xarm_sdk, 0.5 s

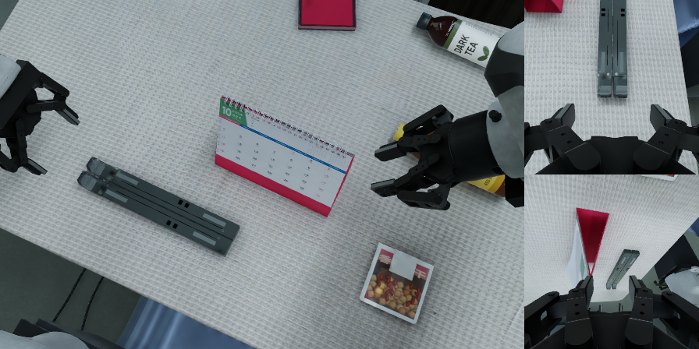R 431 -76 210, -23 64 -74, -97 -23 10, 42. L 312 397 98, -1 -46 -89, -100 3 0, 85. Camera 128 -34 885, 32 14 -94, 41 -91 0
right.set_servo_cartesian([431.2, -75.9, 210.4, 172.6, 42.0, -81.4])
right.set_gripper_position(418)
left.set_servo_cartesian([311.7, 396.8, 97.7, -180.0, -27.1, -91.6])
left.set_gripper_position(849)

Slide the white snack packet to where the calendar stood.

right.set_servo_cartesian([401.7, -107.5, 179.0, 180.2, 34.5, -58.2])
right.set_gripper_position(420)
left.set_gripper_position(847)
